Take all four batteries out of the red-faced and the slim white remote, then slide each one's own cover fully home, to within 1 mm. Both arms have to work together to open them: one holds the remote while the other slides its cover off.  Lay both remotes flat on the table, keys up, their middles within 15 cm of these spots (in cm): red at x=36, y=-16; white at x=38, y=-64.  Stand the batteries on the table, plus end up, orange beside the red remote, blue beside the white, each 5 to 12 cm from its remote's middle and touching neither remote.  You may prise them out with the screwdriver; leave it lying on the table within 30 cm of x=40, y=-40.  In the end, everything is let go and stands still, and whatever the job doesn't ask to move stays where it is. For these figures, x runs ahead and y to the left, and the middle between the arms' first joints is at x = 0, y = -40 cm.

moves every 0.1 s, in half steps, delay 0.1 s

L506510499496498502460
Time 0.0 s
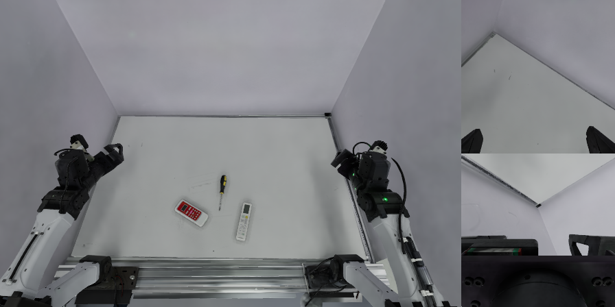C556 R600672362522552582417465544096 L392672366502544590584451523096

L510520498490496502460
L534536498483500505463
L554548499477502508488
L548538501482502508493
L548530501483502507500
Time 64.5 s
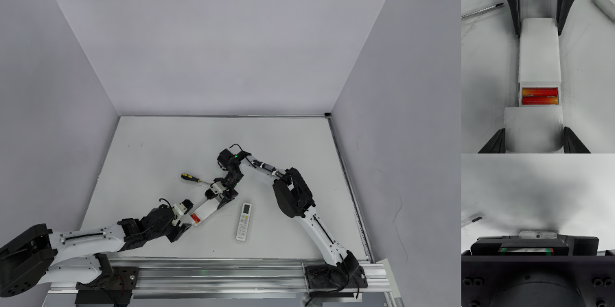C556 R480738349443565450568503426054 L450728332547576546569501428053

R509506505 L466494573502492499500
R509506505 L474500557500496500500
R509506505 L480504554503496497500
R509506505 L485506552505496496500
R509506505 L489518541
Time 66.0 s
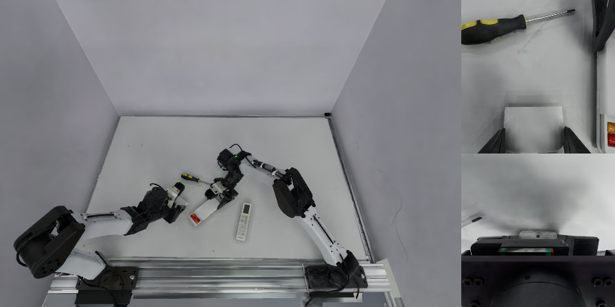C556 R480738349443565450568503426054 L443735348540575553579501439053

R509506505 L489524485494506502518
R509506505 L488512481493506505514
R509506505 L483504477490506507500
R509506505 L488482481493506505500
R509506505 L494456492498506501500
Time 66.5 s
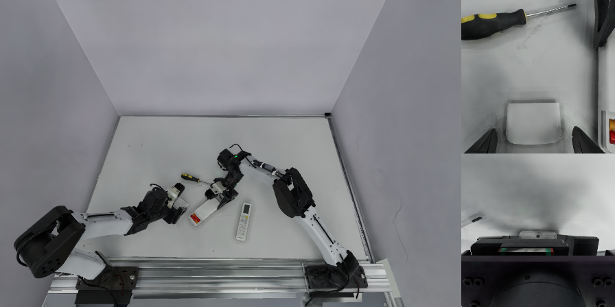C556 R480738349443565450568503426054 L441734346539577551579501439070

R509506505 L502452499501506497500
R509506505 L502460499501506497500
R509506505 L497486493496506502500
R509506505 L493504490495506504500
R509506505 L496508491494506502500
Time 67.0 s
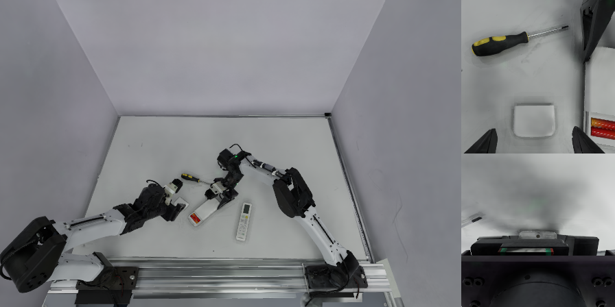C556 R480738349443565450568503426054 L442727347540575553579501439070

R509506505 L498504494496506502500
R509506505 L498502496498506501500
R509506505 L501502497
R509506505
R509506505
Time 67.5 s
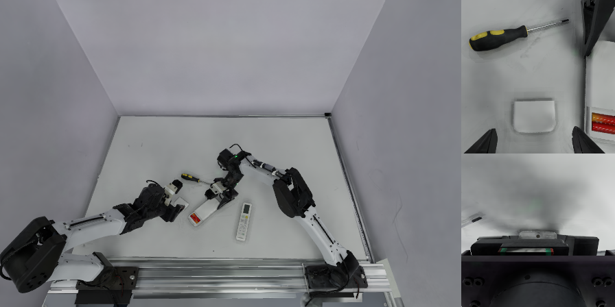C556 R480738349443565450568503426054 L442727347540576551578501437070

R509506505
R509506505
R509506505
R509506505 L504500500499508498475
R509506505 L507498501499516498475
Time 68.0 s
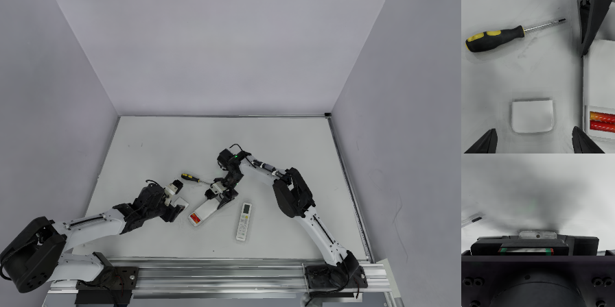C556 R480738349443565450568503426054 L442727346541576550577501436062

R509506505 L514496503500530496484
R509506505 L520496502502542495500
R509506505 L521500504501552493500
R509506505 L521502504501560493500
R509506505 L516500513501562491500
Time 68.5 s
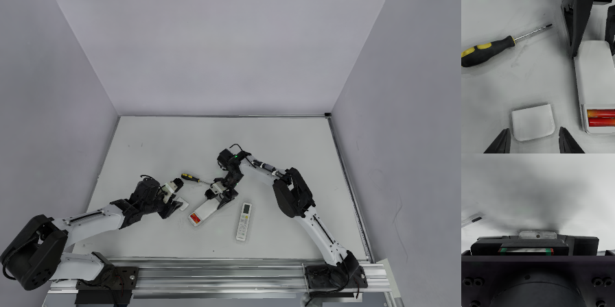C556 R480738349443565450568503426054 L443726350553574542563499422046

R509506505 L511498515500564489500
R509506505 L504500516497562488500
R509506505 L500504511493562488500
R509506505 L501506506491562489500
R509506505 L499504503488562488500
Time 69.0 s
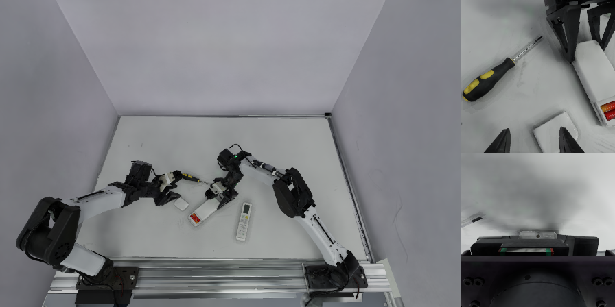C556 R480738349443565450568503426054 L442724360567570525537498407046

R509506505 L499504498488560488500
R509506505 L497506493486560487500
R509506505 L496506491485558485500
R509506505 L497504493485556485500
R509506505 L497504503485552485500
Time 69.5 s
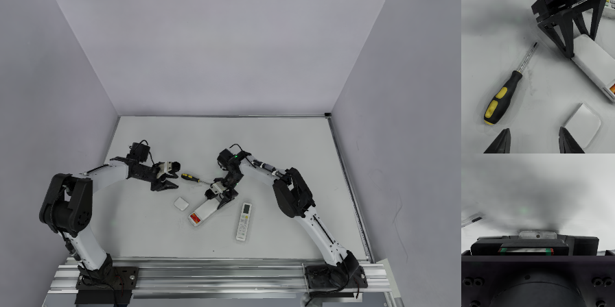C556 R480738349443565450568503426054 L441723370574567503506498400046

R509506505 L499502513487548486500
R509506505 L504502498486534487500
R509506505 L503504492485530489500
R509506505 L503504486483524490500
R509506505 L505502502485522489500
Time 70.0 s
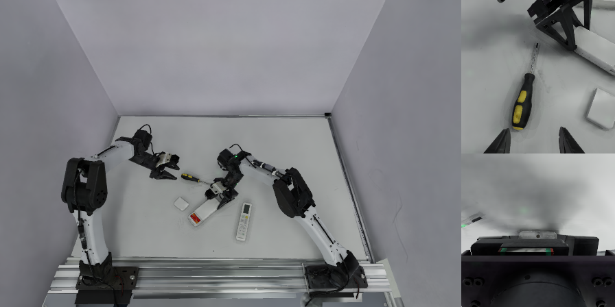C556 R480738349443565450568503426054 L441722379576565489485501401046

R509506505 L504508498485518489500
R509506505 L502510490483516490500
R509506505 L504508483481514491500
R509506505 L504506485483512490500
R509506505 L504506485483512492500
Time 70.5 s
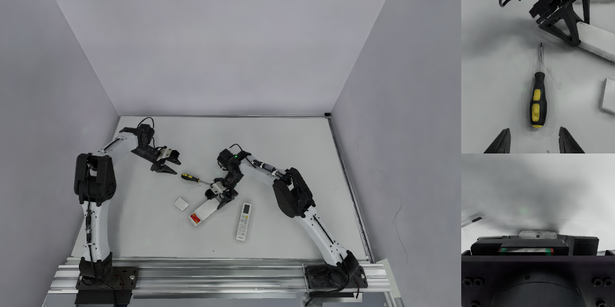C556 R480738349443565450568503427054 L441722385576563483475505403046

R509506505 L504506485482510493500
R509506505 L506508482482508493500
R509506505 L505508481480508493500
R509506505 L503508477479508492500
R509506505 L504506479479506492500
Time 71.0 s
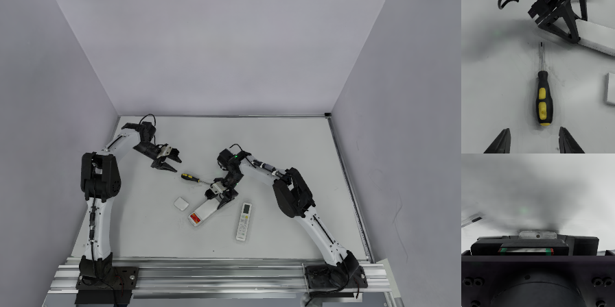C556 R480738349443565450568503427054 L441722388575563480469507405046

R509506505 L503508472480504493500
R509506505 L505506470478502494500
R509506505 L505506472480500493500
R509506505 L505506476481500495500
R509506505 L506506478482498494500
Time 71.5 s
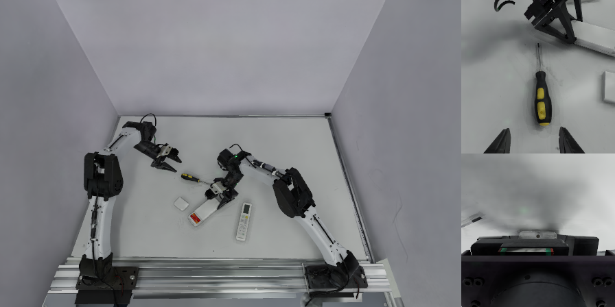C556 R480738349443565450568503427054 L441723387576561476467505406046

R509506505 L504506483486498497500
R509506505 L502502490493498499500
R509506505 L501500493
R509506505 L500504496
R509506505 L500504496
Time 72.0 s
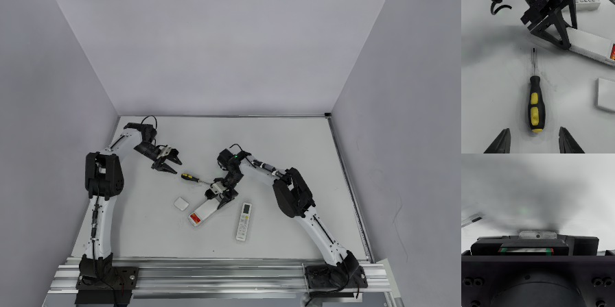C556 R480738349443565450568503427054 L441723385577558473467500406046

R509506505
R509506505
R509506505 L501496502
R509506505 L500496504
R509506505 L500496504
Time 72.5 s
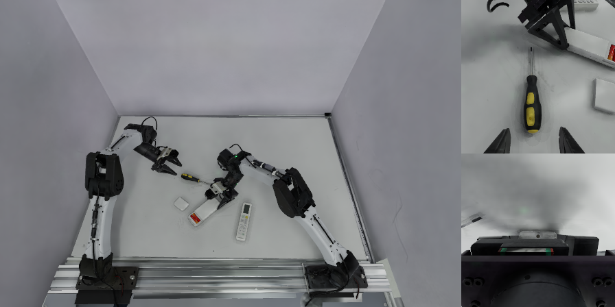C556 R480738349443565450568503427054 L441724384577558472468498405046

R509506505 L500494504
R509506505 L500494504
R509506505 L500494504
R509506505 L499494503
R509506505 L501494502
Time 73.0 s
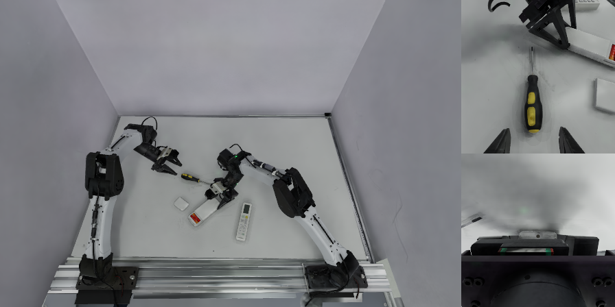C556 R480738349443565450568503427054 L441724385577558473468499405046

R509506505 L499496503
R509506505 L499494503
R509506505 L499494503
R509506505 L501496502
R509506505 L509502516508498499495
R509506505 L517508530514494498495
R509506505 L532520530518494497500
R509506505 L545530520518492497500
R509506505 L551538498509496496500
R509506505 L548538486503498497500
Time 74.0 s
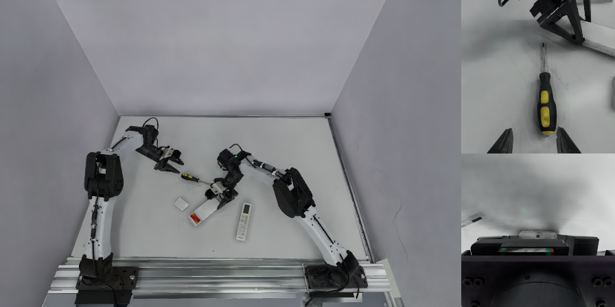C556 R480738349443565450568503427054 L445728386578559479471505404041

R509506505 L538532486
R509506505 L521528489498500496500
R509506505 L513522490497500497500
R509506505 L510518493497500497500
R509506505 L509518490
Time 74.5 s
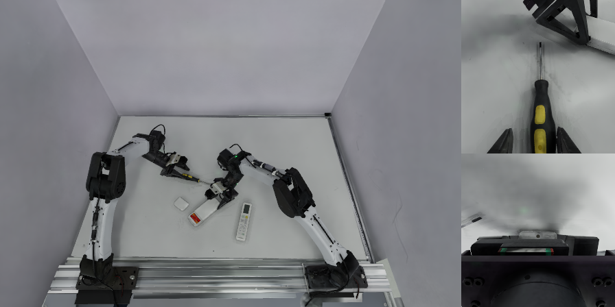C556 R480738349443565450568503427054 L449733384578560479471504404041

R509506505 L510524487493502499500
R509506505 L509528485491502499500
R509506505 L508530488491502499500
R509506505 L508532488491502499500
R509506505 L505534487488502498500
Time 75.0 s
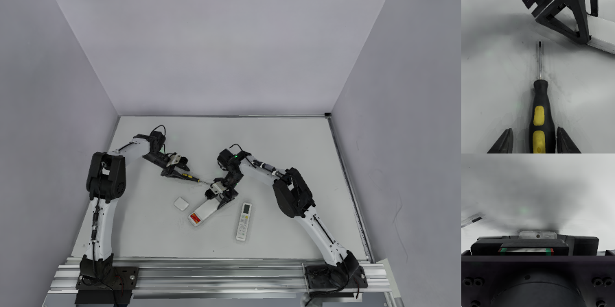C556 R480738349443565450568503427054 L449734384577560479471504404041

R509506505 L505534487488502498500
R509506505 L505534487489502500500
R509506505 L506534489491502499500
R509506505 L506532489491502499500
R509506505 L506532489491502499500
R509506505 L506532489491502499500
R509506505 L506530489491502499500
R509506505 L506518493495500498500
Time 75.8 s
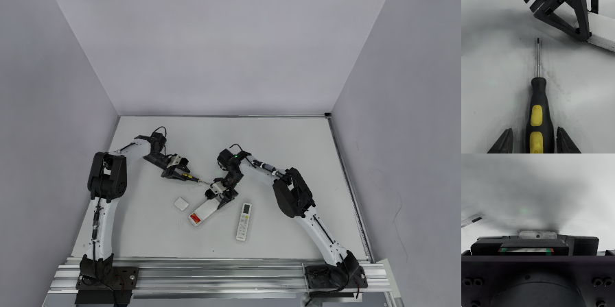C556 R480738349443566450568503427054 L449738383577559476471500404041

R509506505 L504502498
R509506505
R508506503
R508506503
R508506503
R508506503
R508506503
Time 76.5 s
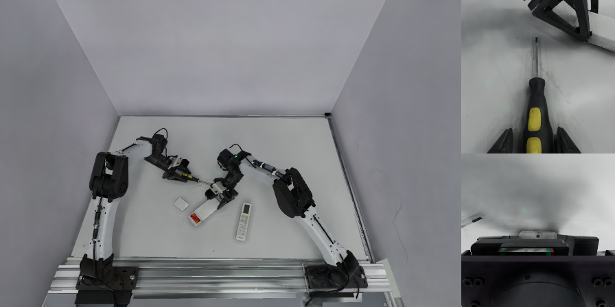C556 R480738349443566450568503427054 L450738383578558476471500404041

R507506501 L498502496
R507506501 L498504496
R507506501 L498502496
R508506503 L498502496
R508506503 L497502497
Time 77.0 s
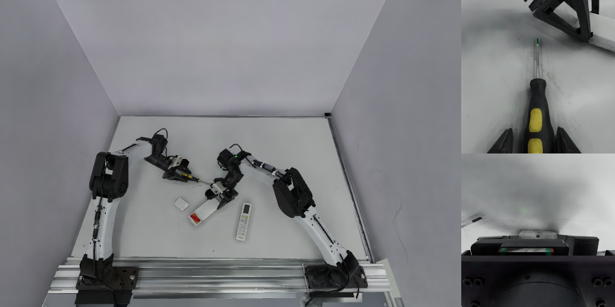C556 R480738349443566450568503427054 L450738383578557477471501404041

R508506503 L497502497
R508506503 L497502497
R507506501 L497502497
R507506501 L497502497
R507506501 L497502497
R508506503 L497504497
R508506503 L497502499499500503460
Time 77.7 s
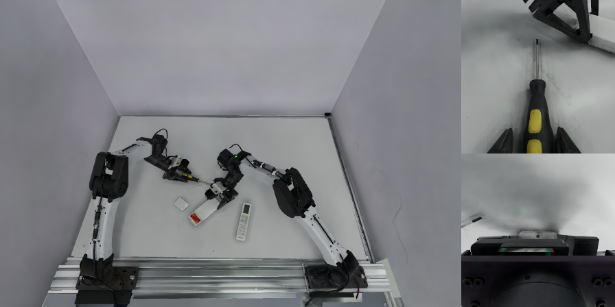C556 R480738349443566450568503427054 L450738382579557476471500404041

R508506503 L497502499500502504460
R507506501 L496502500500502504476
R507506501 L496502500500502504477
R507506501 L496502500500502504477
R508506503 L496502500
R508506503 L496502500
R508506503 L496502500
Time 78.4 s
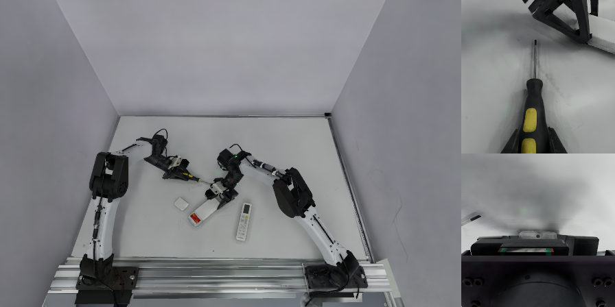C556 R480738349443566450568503427054 L450738382579557476471499404024

R508506503
R507506501
R507506501 L500502504
R507506501 L502502504
R508506503 L502502504
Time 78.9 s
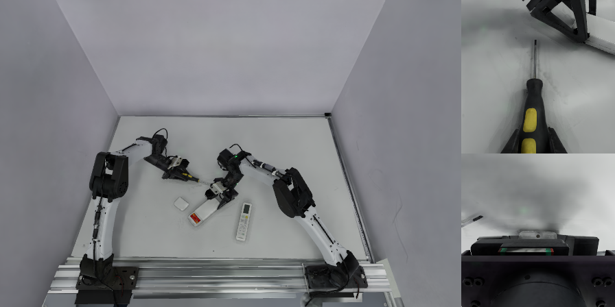C556 R480738349443566450568503427054 L450738382577558475471498404024

R508506503 L502502504
R508506503 L502502504
R507506501 L502502504
R507506501 L502502504
R508506503 L502502504
R508506503 L502502504
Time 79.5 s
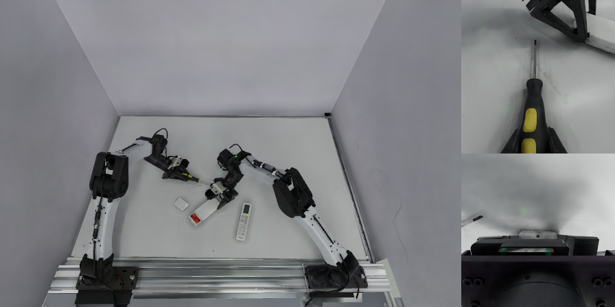C556 R480738349443566450568503427054 L450738382577558475470498404024

R508506503
R507506501
R507506501
R507506501
R508506503 L501496502
R508506503 L502490504504498498490
R508506503 L501474508508498499490
R507506501 L503460512512498497490
R507506501 L500440522523496497490
R507506501 L500420530532496497490
R508506503 L487400530544490501490
R508506503 L476384525551484502490
R508506503 L460380493549476507490
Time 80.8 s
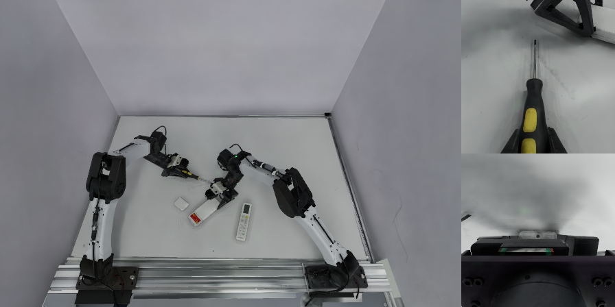C556 R480738349443566450568503427054 L448733383575565485470512405024

R507506501 L452380475550470509490
R507506501 L451400458543470514490
R507506501 L457418451538472517490
R508506503 L468438455530476515490
R508506503 L478456442522478521490
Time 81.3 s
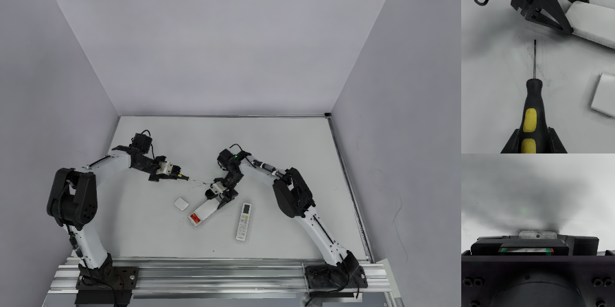C556 R480738349443566450568503427054 L439719373565575510479531407024

R508506503 L487462429517482525490
R507506501 L494464431514486522490
R507506501 L499460426514488529490
R507506501 L498462425512490534490
R507506501 L502464419507492543490
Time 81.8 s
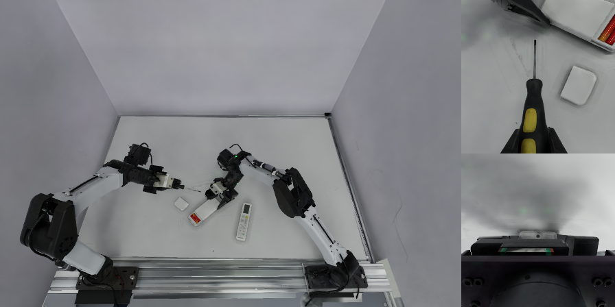C556 R480738349443566450568503427054 L439714360548585522476537410024

R507506501 L503462420505496548490
R508506503 L500458433504496550490
R508506503 L502444449509496551490
R508506503 L505428465511496547490
R507506501 L503430472512498549490
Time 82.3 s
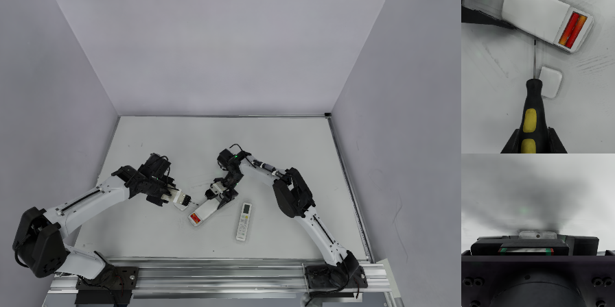C556 R480738349443566450568503427054 L445706348521594526459533415024

R507506501 L499442477512498549490
R507506501 L494452476512498549490
R507506501 L494456476515498546490
R507506501 L497454477518500542490
R508506503 L499460477521502539490
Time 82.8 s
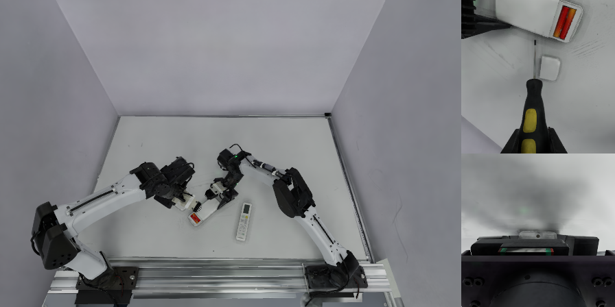C556 R480738349443566450568503427054 L451698344496594535444526422024

R508506503 L498468475520504537490
R508506503 L495476472520506533490
R507506501 L495482472519506529490
R507506501 L492488475517506523490
R507506501 L493492479512504519490
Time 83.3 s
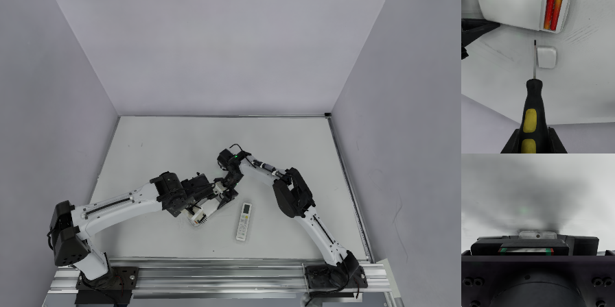C556 R480738349443566450568503427054 L455697338481587546431521431024

R507506501 L492498486508500514490
R507506501 L491502489505498511490
R508506503 L491500493502496506490
R508506503 L491500493502496504490
R508506503 L492500492502496504490
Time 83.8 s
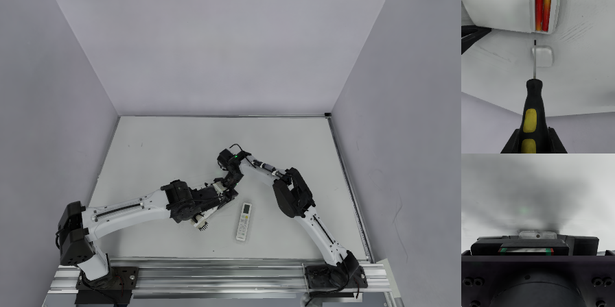C556 R480738349443566450568503427054 L457699336476584548427517434024

R507506501 L492500492
R507506501 L494502492500498504490
R507506501 L492502492
R507506501 L491500493
R507506501 L491498493501496502490
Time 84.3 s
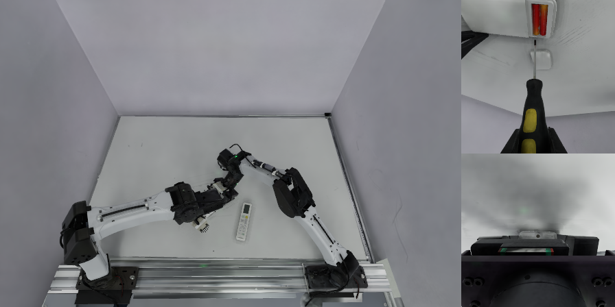C556 R480738349443566450568503427054 L458701335474584548426515434024

R508506503 L491496493
R508506503 L490496496
R508506503 L488494497
R507506501 L488490497
R507506501 L488490497
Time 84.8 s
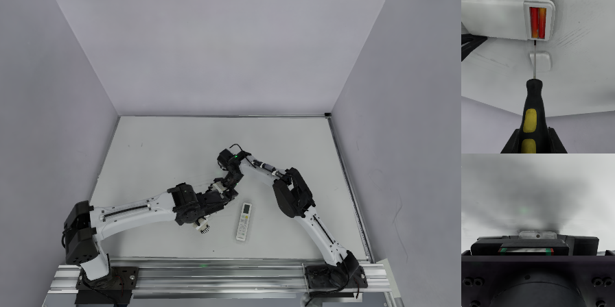C556 R480738349443566450568503427054 L458702335474584548426514435024

R507506501 L488490497
R507506501 L490492498
R507506501 L493492499
R507506501 L495492498
R508506503 L497492499
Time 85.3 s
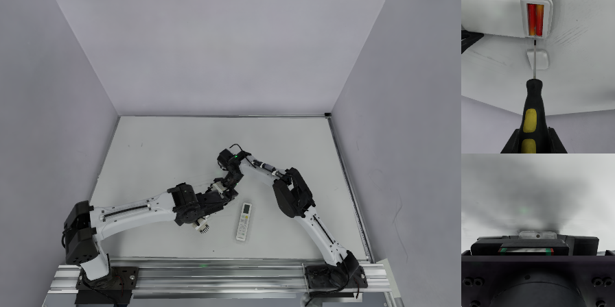C556 R480738349443566450568503427054 L457701335472583548427514433024

R508504503 L497494499
R508506503 L498494501
R507506501
R507504501
R507506501
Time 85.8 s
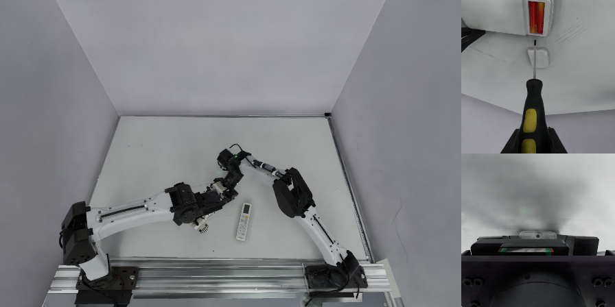C556 R480738349443566450568503427054 L457700335473583548427515433024

R507506501
R507506501
R507506501
R508504503
R508506503
R508504503
R507506501
R507506501
R507506501
R507506501 L502504499
R507506501 L501506497499502503490
R507504501 L503508497
R507506501 L504510498
R508506503 L504512498497502503490
R508506503 L504512498
